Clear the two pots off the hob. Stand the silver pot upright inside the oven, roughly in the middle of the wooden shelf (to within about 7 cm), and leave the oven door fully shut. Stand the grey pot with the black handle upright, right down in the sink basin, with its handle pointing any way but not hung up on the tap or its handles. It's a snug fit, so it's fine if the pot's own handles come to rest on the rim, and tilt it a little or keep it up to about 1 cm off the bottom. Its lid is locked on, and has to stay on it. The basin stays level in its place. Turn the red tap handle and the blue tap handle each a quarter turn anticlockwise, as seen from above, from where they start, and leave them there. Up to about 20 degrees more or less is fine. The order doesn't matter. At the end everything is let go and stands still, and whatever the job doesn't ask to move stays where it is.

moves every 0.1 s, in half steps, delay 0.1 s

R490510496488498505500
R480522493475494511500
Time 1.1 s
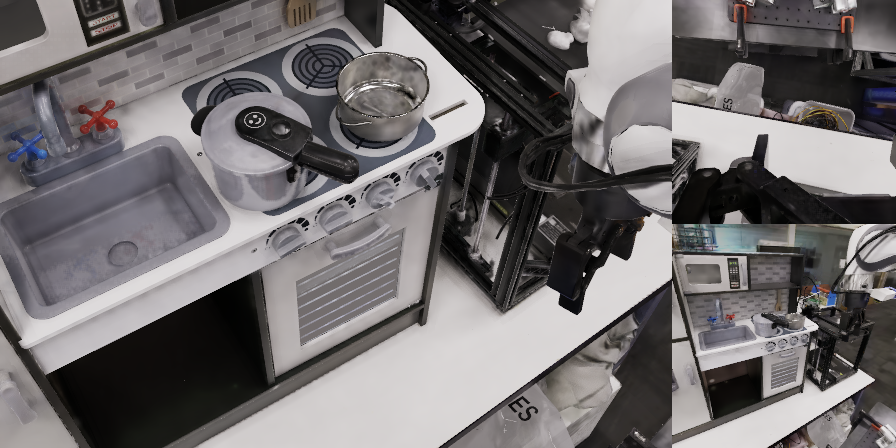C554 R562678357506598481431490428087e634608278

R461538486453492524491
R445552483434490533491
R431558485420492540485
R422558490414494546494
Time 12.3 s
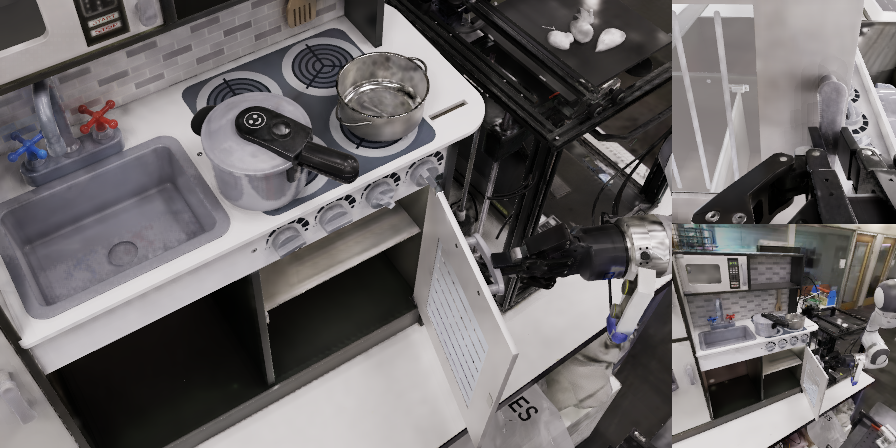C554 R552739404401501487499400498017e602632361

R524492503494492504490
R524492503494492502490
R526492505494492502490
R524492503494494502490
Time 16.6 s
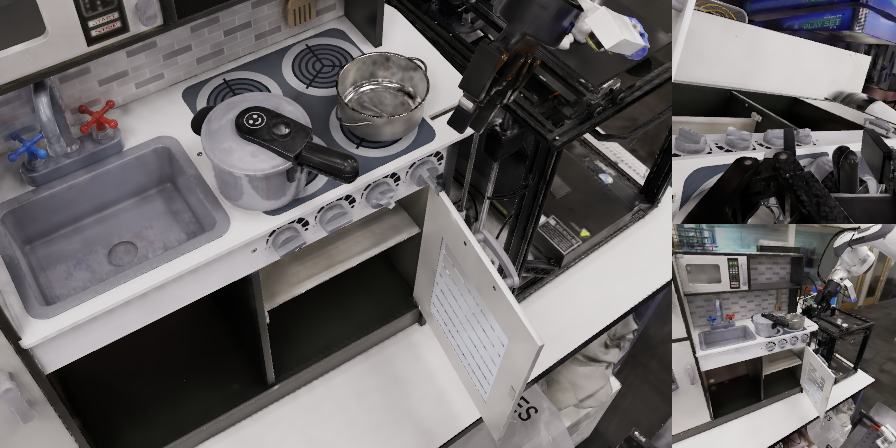C554 R532673408453580462449440438053e603606322

R384426498571492487500
R390444499566492493500
R400464497562494499500
R408478498558496503500
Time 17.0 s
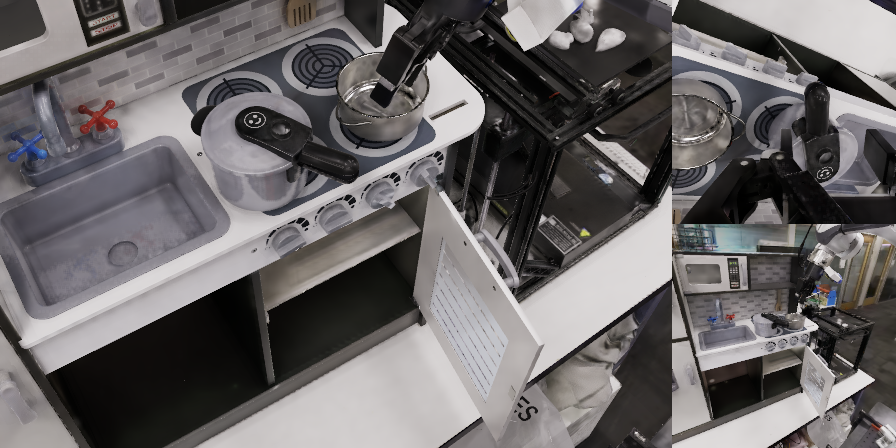C554 R511660408460591493451472418056e604604312

R426484494550498504500
R440486491542498506500
R462488490532498506500
R478490491524500505500
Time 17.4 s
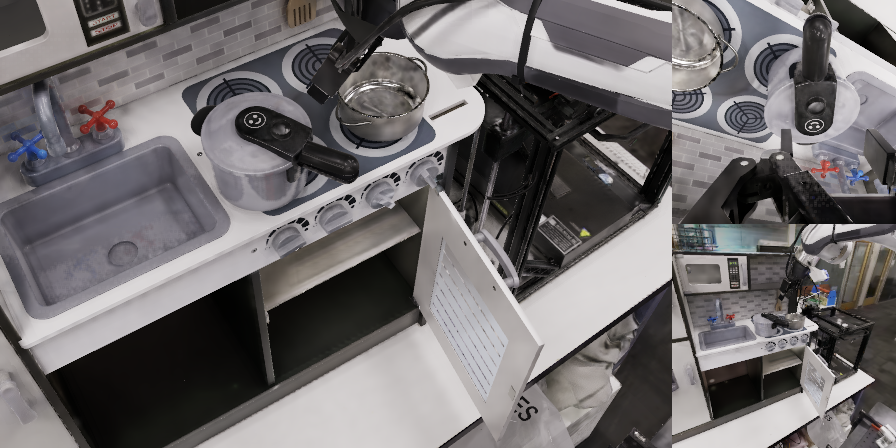C554 R496657409457589516454493412056e604603309

R498496494514502503500
R510498492506502500500
R516500493
R516498493
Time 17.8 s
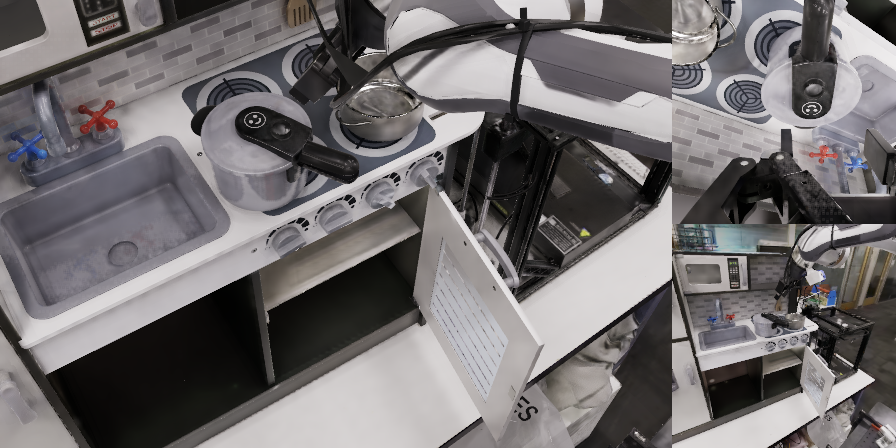C554 R493656409454586522454499411056e605603307

R516498495
R516500495
R514500495
R512500497
R506500498
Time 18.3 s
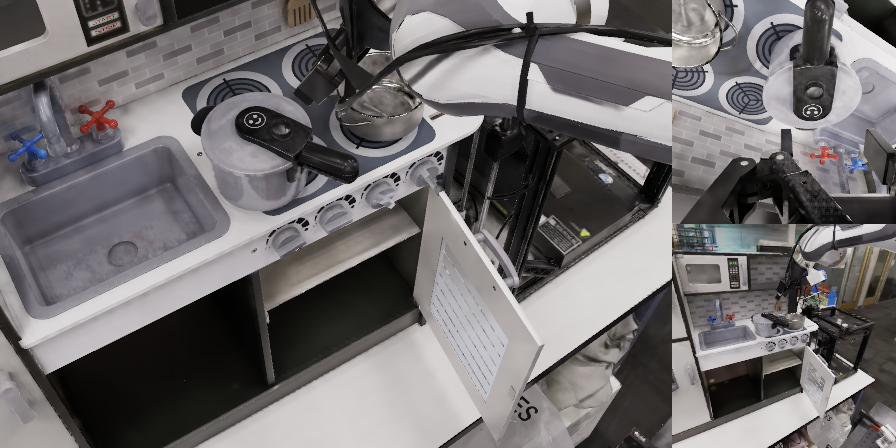C554 R494656408455586523454499411056e606603306

hold
hold
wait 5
R498530504
R496560504500498498500
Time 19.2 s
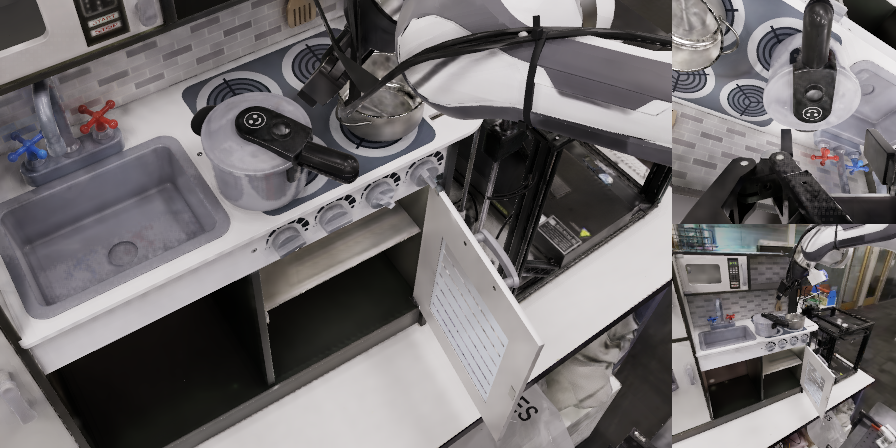C554 R495656408455586523454499411056e607603306

R496568504
R492582504502496500500
R488590503502492500500
R488574503502492500500
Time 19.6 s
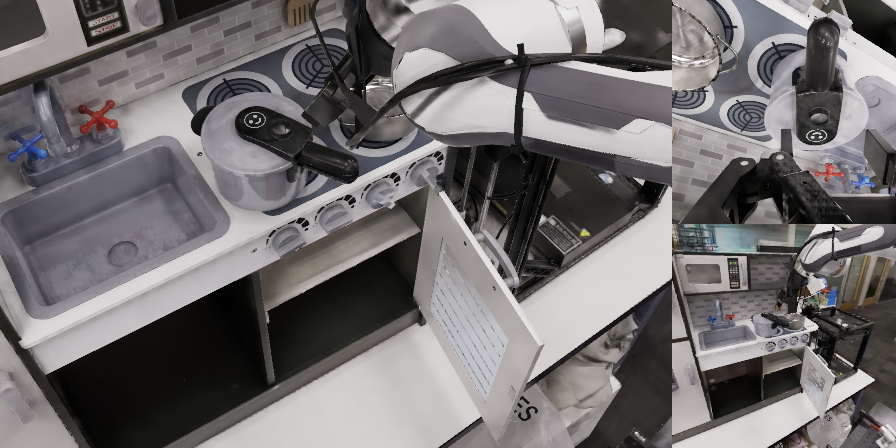C554 R496666408456587523453500412056e606603306

R486574501500492502500
R484566501500492504500
R482552499500492504500
R482548499500494504500
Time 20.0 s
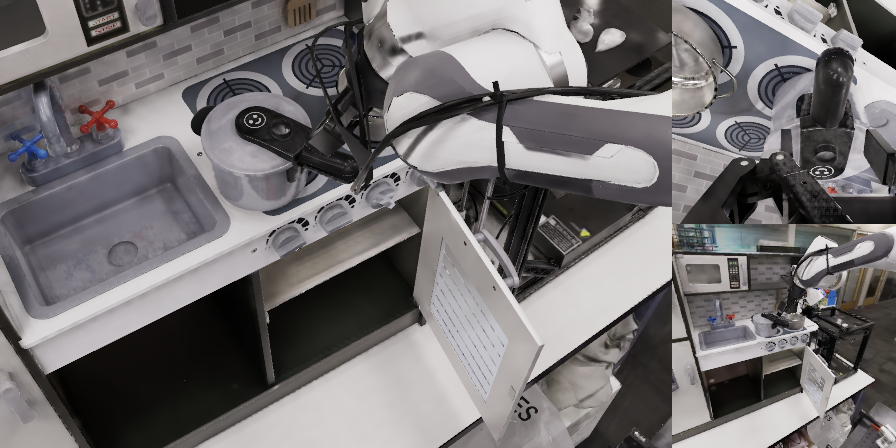C554 R496677408458587524454502411056e604603307

R482542499498494506500
R482538499498494506500
R484532499498494506500
R484524499498496506494
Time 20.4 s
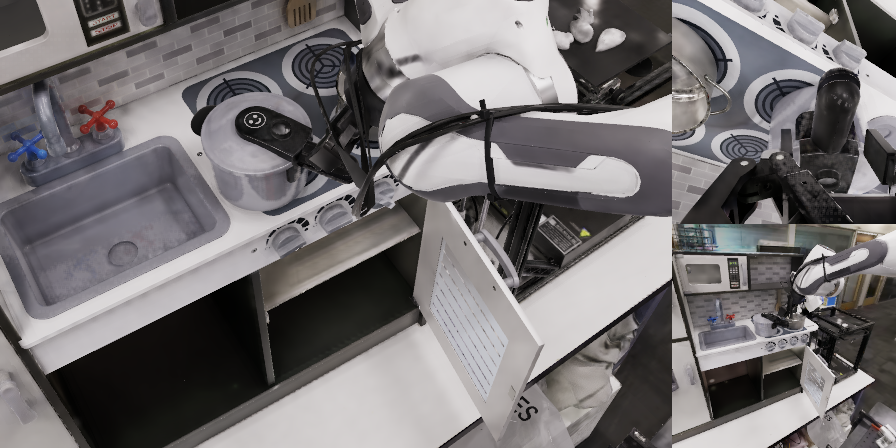C554 R496683408458587524455502411056e603604308

R484520499498496506494
R482512499498496506489
R482508499498496506495
R482506499498496506500
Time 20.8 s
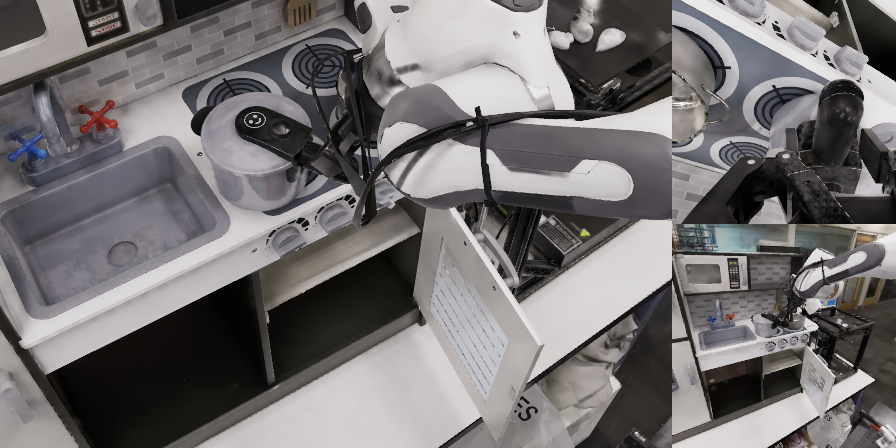C554 R496685408458587524454502411047e603604309

R482506499498496506500
R482506499500496506500
R482506499500496506500
R486506499498496504500
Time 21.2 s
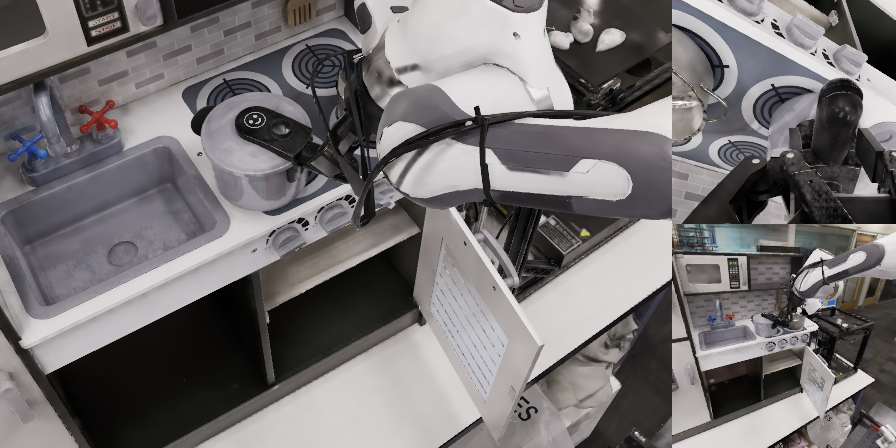C554 R496685408457587523455501411045e602604309

R490504500
R494500502
R496496504
R496494504500500500495
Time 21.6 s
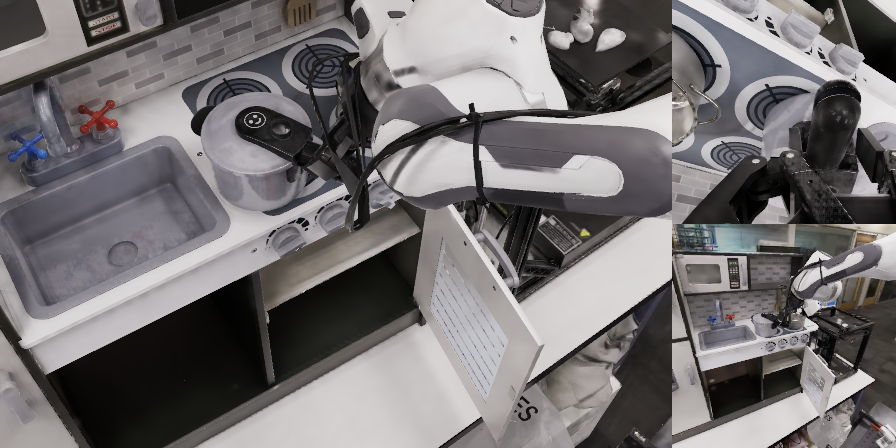C554 R494686408455587522456500410045e602604309

R496494504500500500495
R498496504500500500495
R498498502
hold
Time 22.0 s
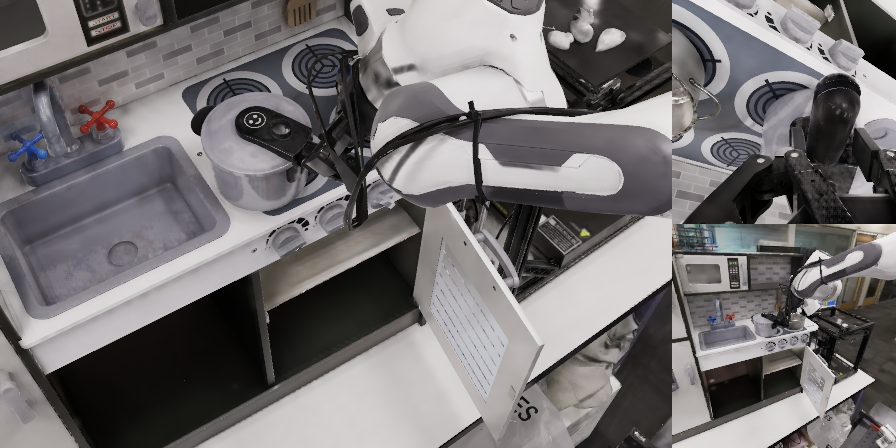C554 R494686408455586522456500410040e602604310

hold
hold
hold
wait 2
R504500500500500500460
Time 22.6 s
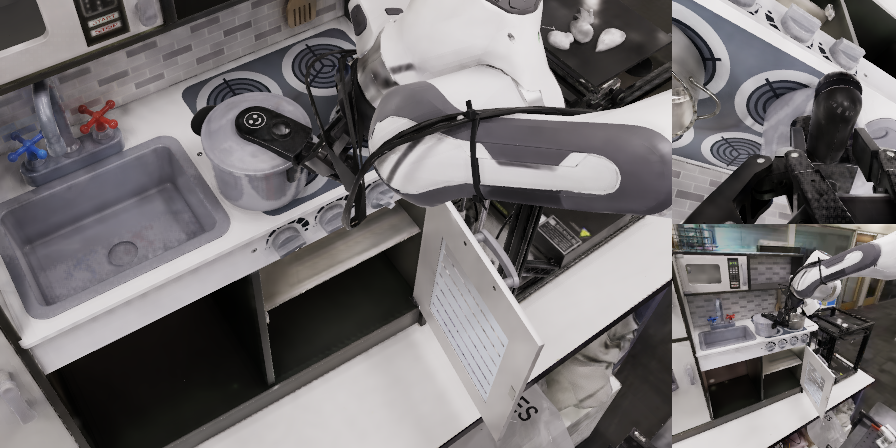C554 R494686408455586522456500410040e601604310

R504500500500500500460
R502500500500500500462
R502500498500500500470
R502500498500500500470
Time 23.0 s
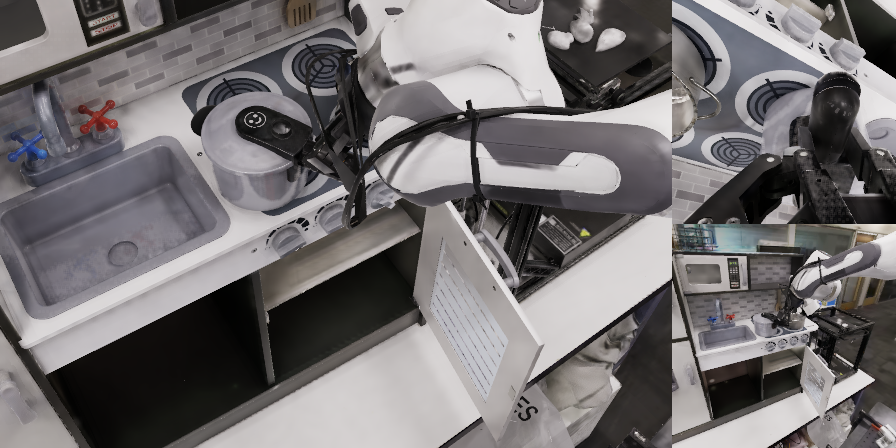C554 R494686408455587522456500410030e601604310

R502500498500500500470
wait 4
R502494498
R502486498
R502480498
R502474498
R502474498
R500476500
R500478500
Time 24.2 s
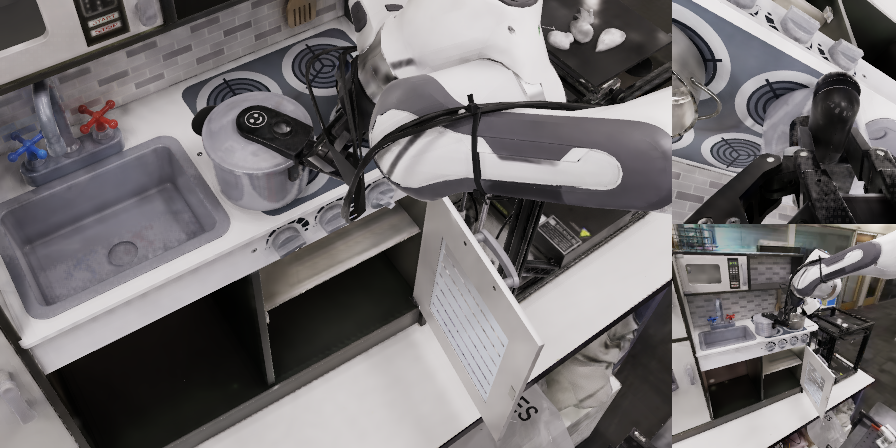C554 R494685408455587521456500410030e601604310

R500480498
R500480498
R500480498
R502482498
R504486498
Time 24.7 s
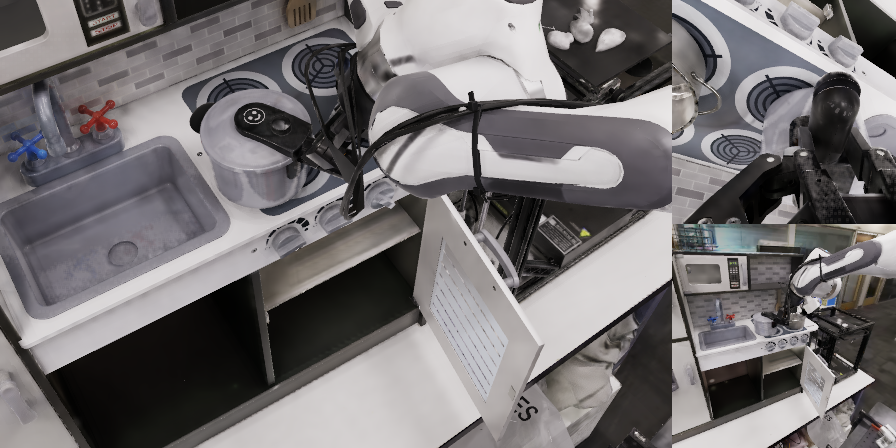C554 R493684408455587521457500410030e601604310

R504492498
R504498498
R504504500
R504506500
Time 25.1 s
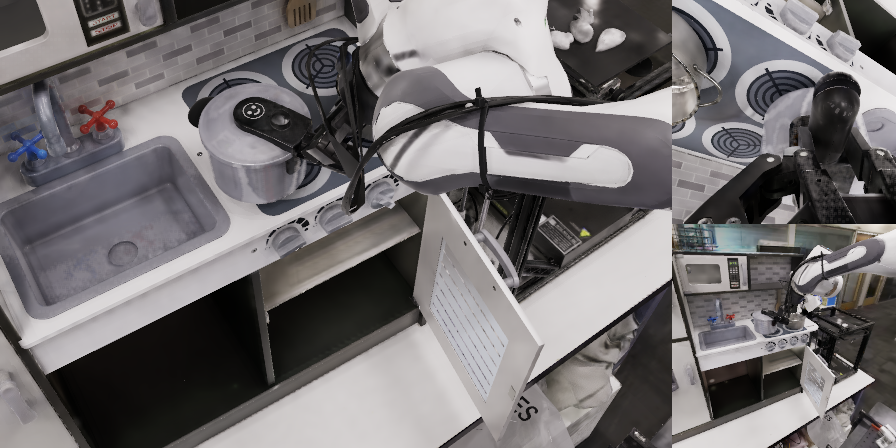C554 R494682408454586522457500410030e602604309

R504506500
R502506500
R502506500
R502504500
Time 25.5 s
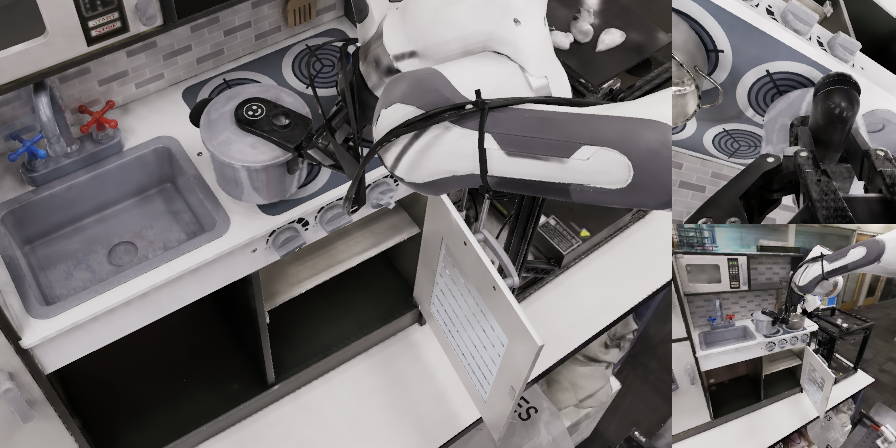C554 R494682408455586522456500410030e602604309

hold
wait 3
R468498500500486500490
R438496499500470500490
R438496499500470500490
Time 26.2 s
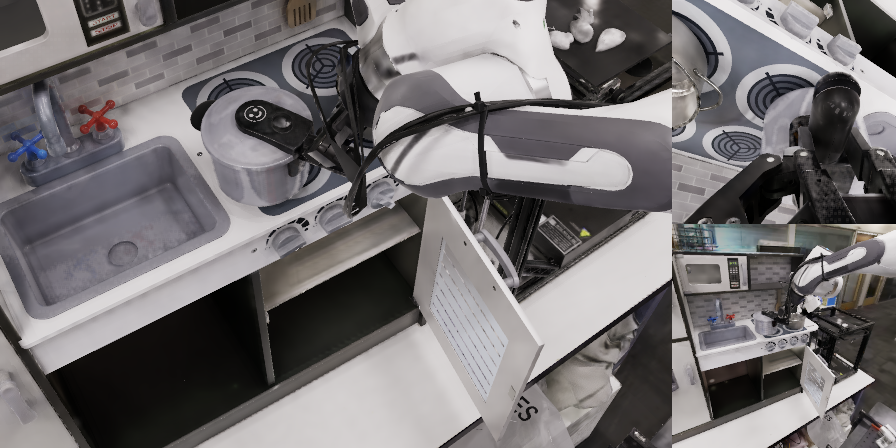C554 R494682408455587521458501409030e602604309

R414496502498464502490
R400500505498460504490
R384504506496454506490
R373506508496452506490
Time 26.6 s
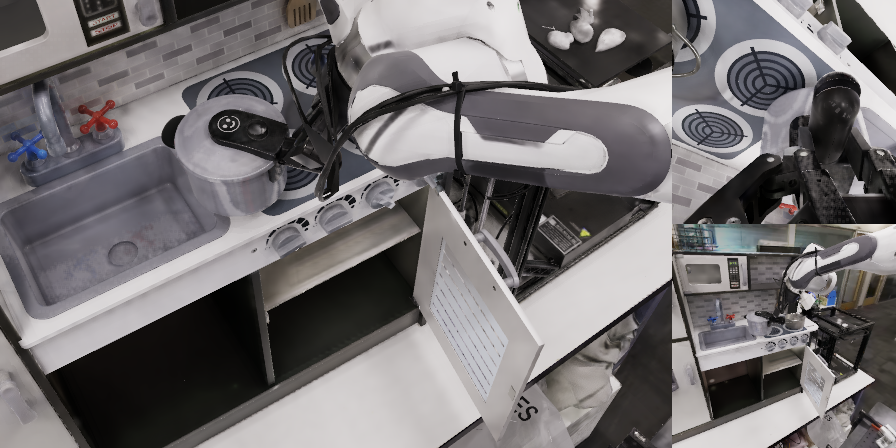C554 R486682406454587515473502404030e598605312

R373508510496454506490
R377510510496456504490
R388508505496466506490
R400508497496474506490
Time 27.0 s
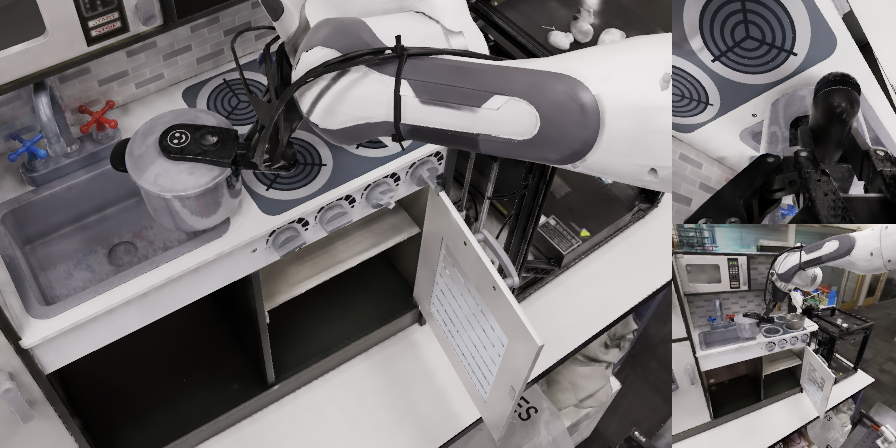C554 R473683406453588505493502400030e589609319

R412508490496480508490
R423508484496484508490
R437516485496486508490
R446526489496488508490
